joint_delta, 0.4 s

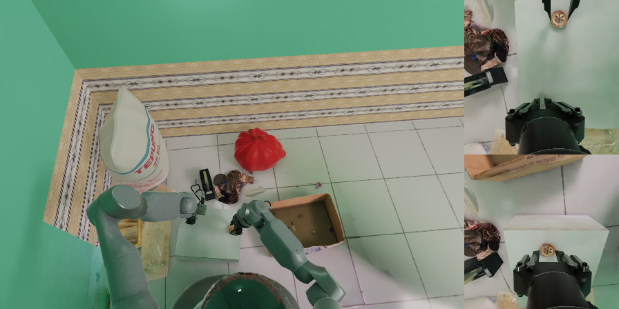R joints -36 78 -14 77 143 35 69, 414 36 131, 1 33 -94, -100 3 0, 36. L joints -26 -62 116 -80 -51 25 17, 460 213 128, 11 -1 -99, -99 5 -11, 10. Camera 69 21 1528, 47 1 -88, 4 -100 0

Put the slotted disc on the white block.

R500497499507498504503520 L501502514479489502466510
